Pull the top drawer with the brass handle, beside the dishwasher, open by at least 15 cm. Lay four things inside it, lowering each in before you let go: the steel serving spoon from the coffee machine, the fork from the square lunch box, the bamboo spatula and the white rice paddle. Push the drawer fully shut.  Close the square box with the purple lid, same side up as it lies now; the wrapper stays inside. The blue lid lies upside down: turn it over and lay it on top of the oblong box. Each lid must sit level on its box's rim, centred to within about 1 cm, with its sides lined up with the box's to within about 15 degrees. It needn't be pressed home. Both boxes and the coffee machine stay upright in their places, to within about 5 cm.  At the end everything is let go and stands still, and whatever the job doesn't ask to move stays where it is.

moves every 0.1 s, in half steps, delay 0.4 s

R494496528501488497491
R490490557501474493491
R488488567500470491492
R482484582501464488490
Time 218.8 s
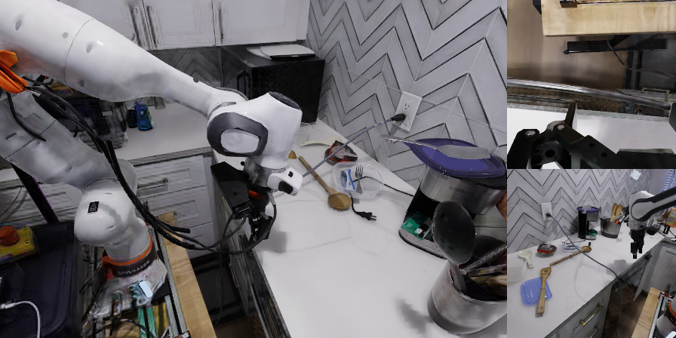C535 R488628357474596491459497591088e393521355

R477482585502462487490
R478486575505466488490
R477486577505464488488
R477486582506460486490
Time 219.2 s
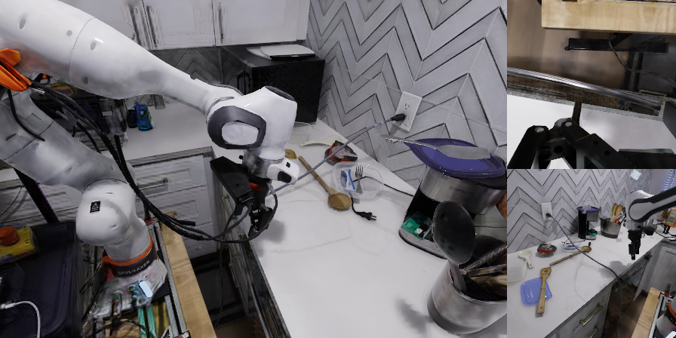C535 R488627366477596487449499586079e391522355

R481488576507464487493
R479488581506462486492
R478490584504462486491
R480492574505466488493
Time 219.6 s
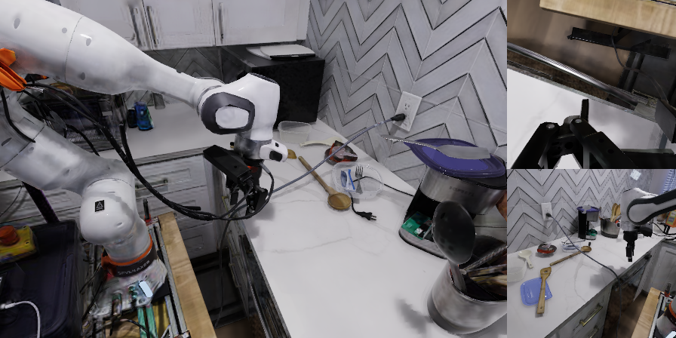C535 R486624377483597483434502575058e387523352

R477494580504464486493
R474496584502462487492
R475498577502464487492
R469502579500464487494
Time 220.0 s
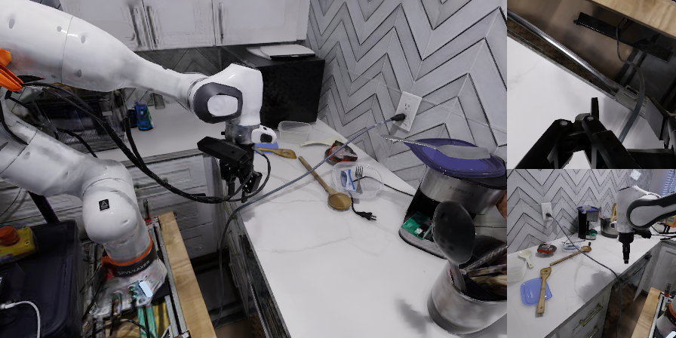C535 R483623387491598481423505564050e385524350

R467506583500464487494
R468506576500466487500
R464510578497466486500
R462514579496466484500
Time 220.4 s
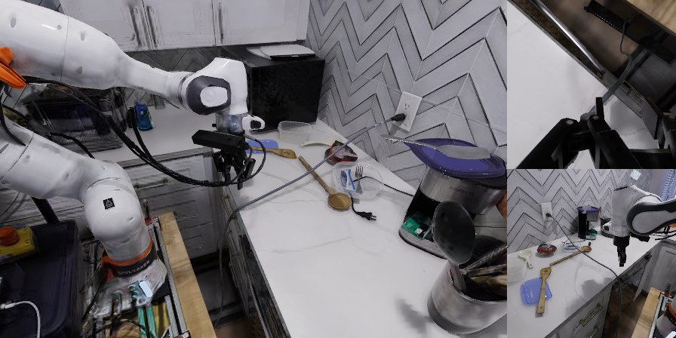C535 R480622399500598479413510549041e384525348

R463516576494468485500
R460522578493470483500
R460526578491472482500
R461530577488472481500
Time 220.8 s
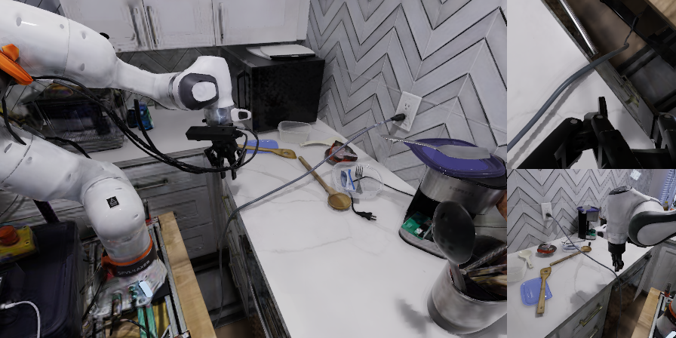C535 R475623413511597477406517531036e384525348

R460532578487472480500
R460534578487472480500
R459532580487474480500
R458532583487474480500
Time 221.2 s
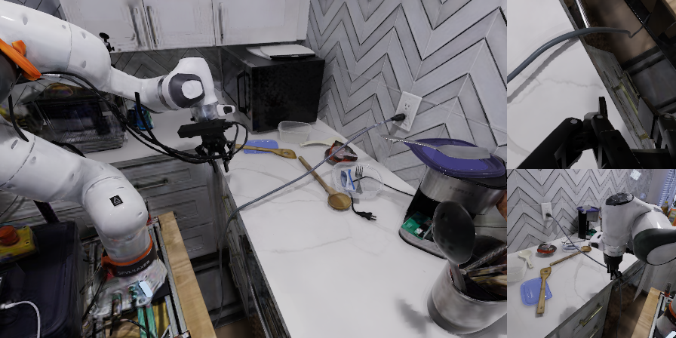C535 R467625424521595476404525514036e384525349

R460532587487474480500
R459534589488474481500
R463546585490476481500
R466558581490478481500
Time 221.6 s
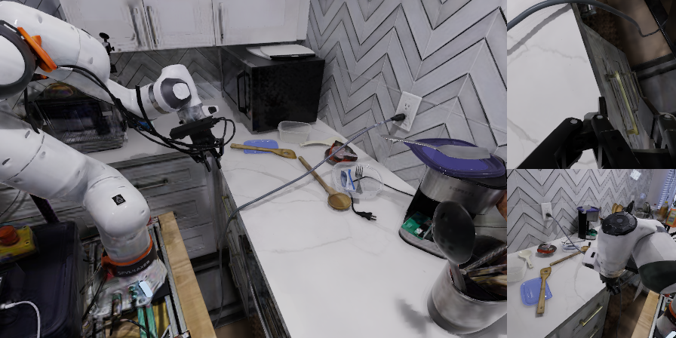C535 R461630433533591473406534500036e387523353

R470570577492478480500
R482556559495486487500
R493568547499490489500
R504576534502494487500
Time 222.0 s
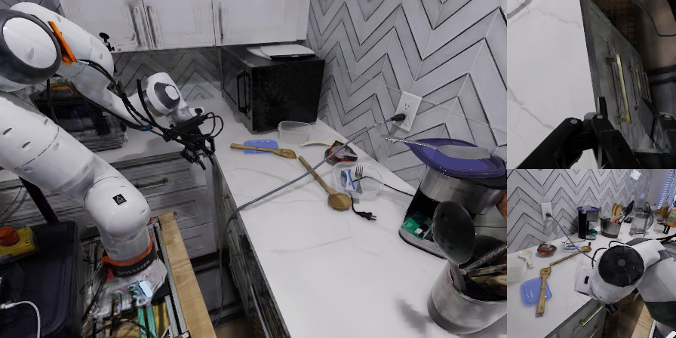C535 R454635444546584472411543484036e391521362

R509590529503496485500
R503574523503498489500
R503582519505500493500
R508584516507500492500
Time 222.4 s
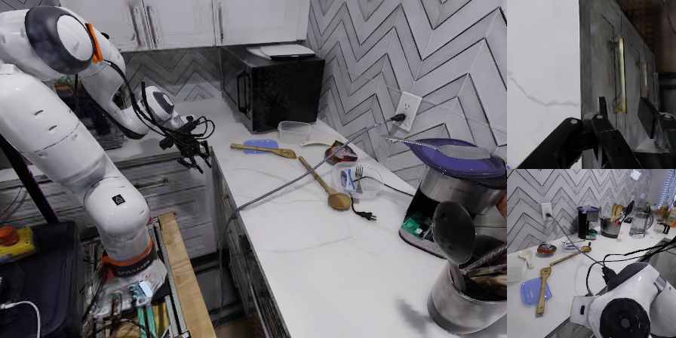C535 R451644451556578474417550474036e398520372

R513588511508502489500
R508578507507502492500
R507570505505504493500
R510558506503504494500
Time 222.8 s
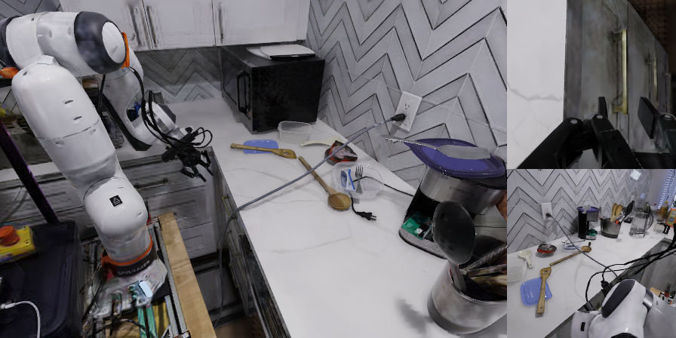C535 R452655452562574475422556473036e408521383

R513548507503504492500
R514542506503504492500
R512534505503502492500
R508528507503502492500
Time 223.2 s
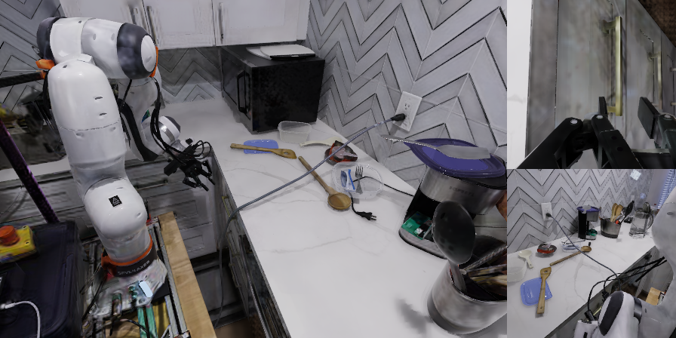C535 R452668452566572478425561474036e420525393

R508522507503502492500
R508518507503502492500
R508516507503500492500
R509516504503500492500
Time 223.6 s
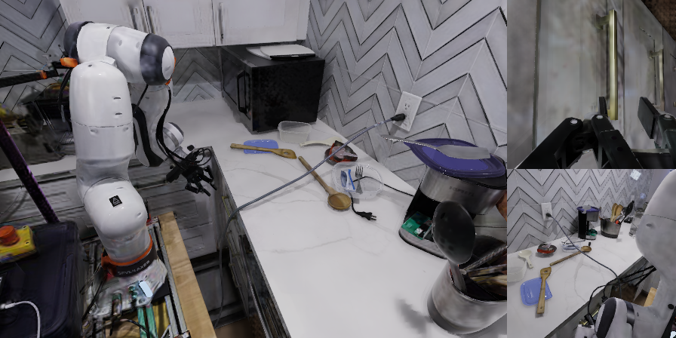C535 R454673451567571478426562475036e426528398

R507512505503500494500
R507506505502502495500
R508500507
R508496507502500495500
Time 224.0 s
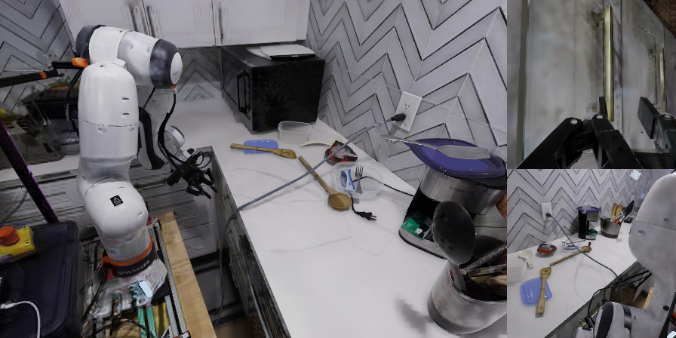C535 R454676451568570478427563475036e429530401

R508496507502500495500
R507496505502500495500
R505496504
R504498503
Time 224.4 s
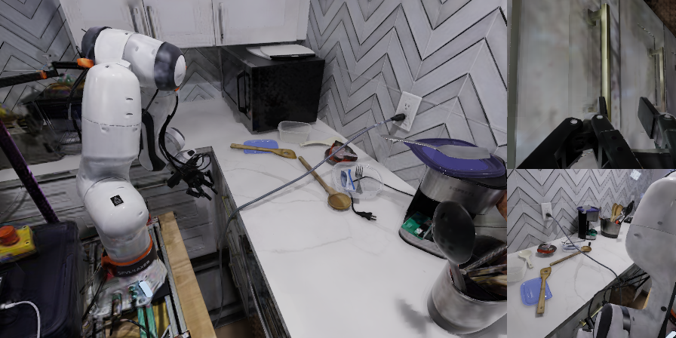C535 R454678451568570478427564476036e430532402

hold
hold
hold
hold
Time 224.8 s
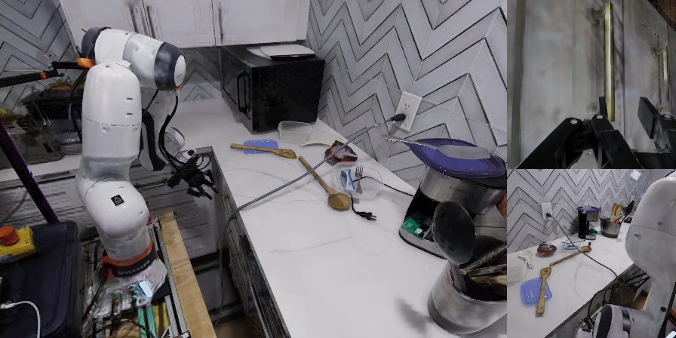C535 R455677452569569478428565476036e430532403

hold
R515514499
R532528497
R544540493
R545548490
R540550490
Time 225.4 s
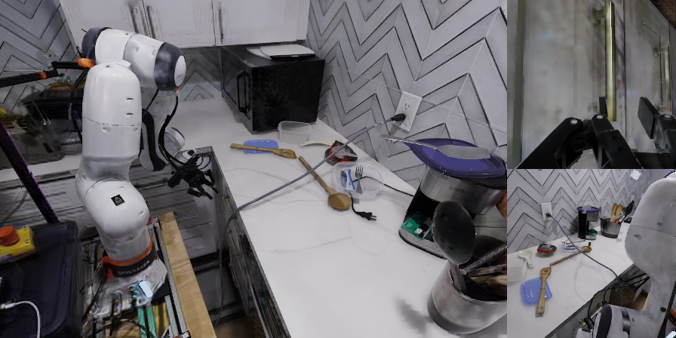C535 R455677452570568479428566476036e430532403

R536548490
R522536495
R510524497
R500512500
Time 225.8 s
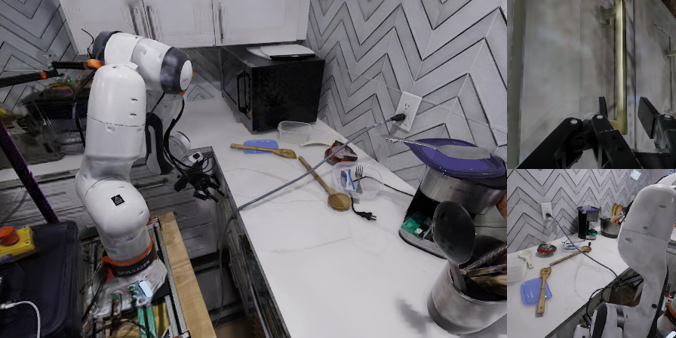C535 R463682450571567479430567476036e434535406

R496506502
R496504502503500505464
R496504502502500504464
R496504500502500504467
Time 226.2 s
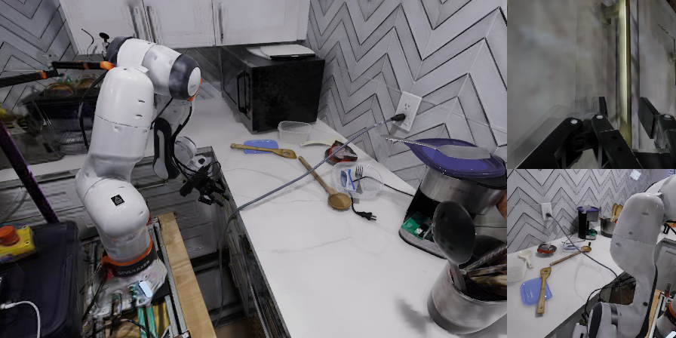C535 R466686450571567478430567476036e438538408

R496502500502500504477
R498500501501500502487
R500500500501500502488
R500498500501500502488
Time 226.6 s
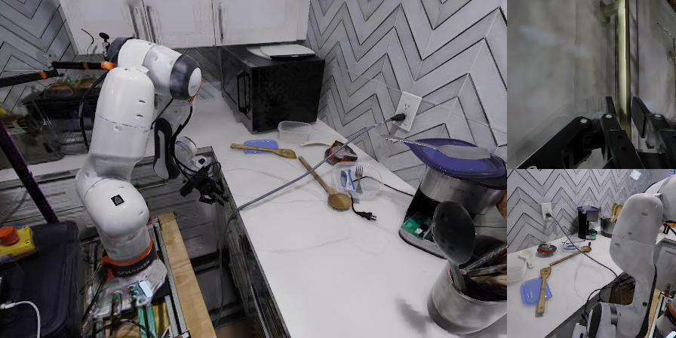C535 R465687450570567478429566476013e438538408

hold
hold
hold
hold
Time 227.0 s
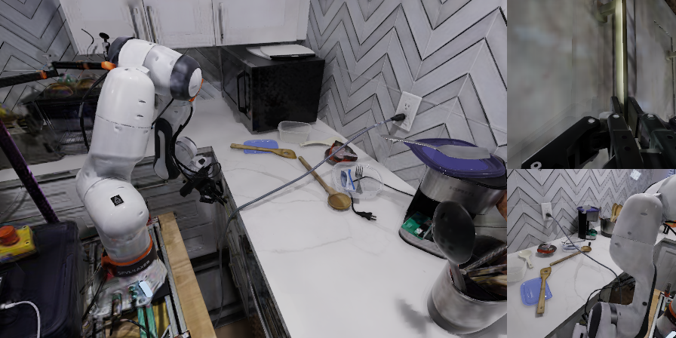C535 R465687450570568478429566476012e438538408

R478498493
R457498487
R430498478496502502490
R402498468495504503490
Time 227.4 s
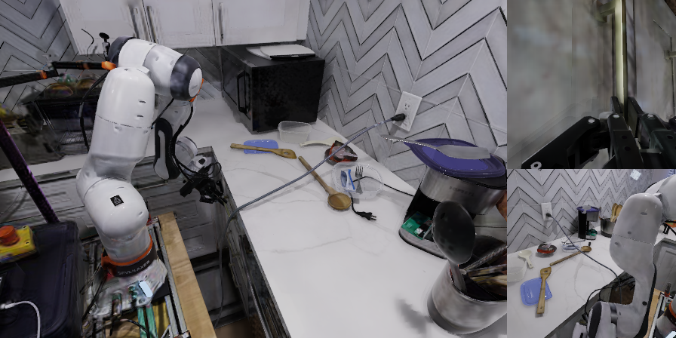C535 R465687450570568478428566477012e439538407

R402498468493504504490
R391498465492504502490
R388496464489504501490
R399496467491504500490
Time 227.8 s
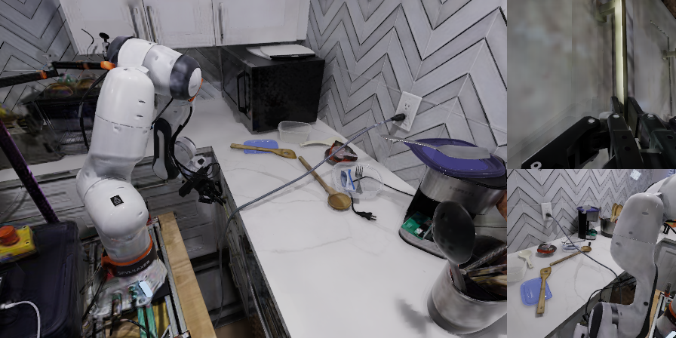C535 R463687449569569478428565477012e438537407

R394496465489506501490
R391496465489506501490
R399496467489506501490
R394496465488506499490
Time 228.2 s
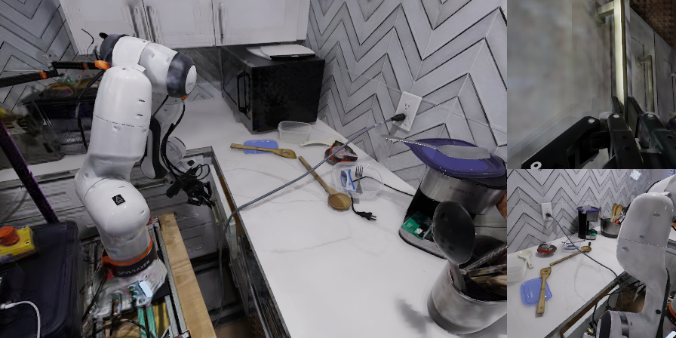C535 R449687444567570474426562476012e434537408

R395496467488506499490
R399496467488504499490
R421496474490504498490
R430496478492502497490
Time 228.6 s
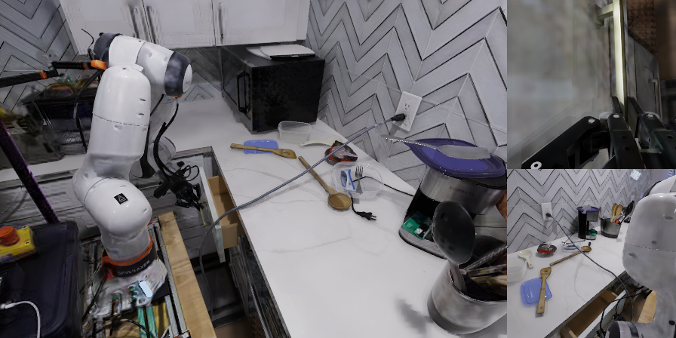C535 R438687441565570470424560476012e431537410

R438496481494502497490
R441496482494502497490
R438496481494502497490
R438496481495502498490
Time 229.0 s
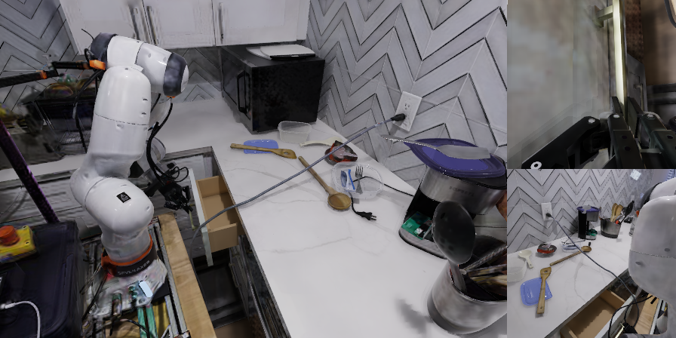C535 R429687437564570468423559475012e428537412

R439496482495502498490
R441496482495502498490
R446496483495502498490
R457496487495502498490
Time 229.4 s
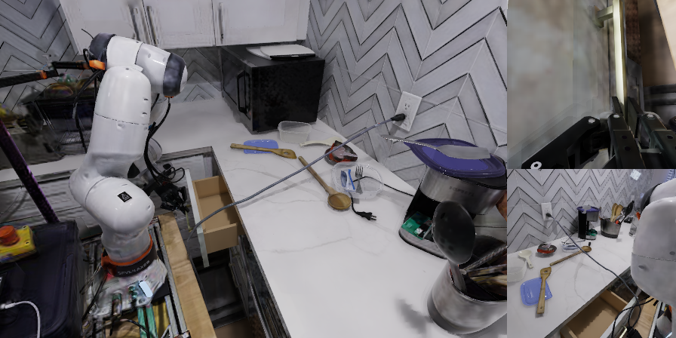C535 R426687437564570468423559475012e428537412

R466496491495502498490
R470496491495502498490
R471496493495502498490
R471496493495502498490
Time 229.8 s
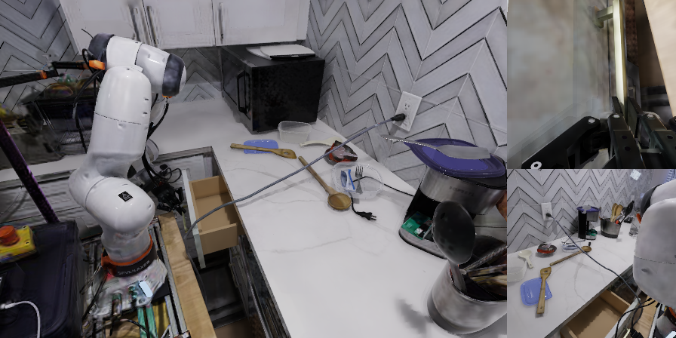C535 R423687436563570467423558475012e427538413

R471496493495502498490
R471496493495502498490
R471496493495502498490
R471496493495502498490
R473496492
R474496493
R474496493
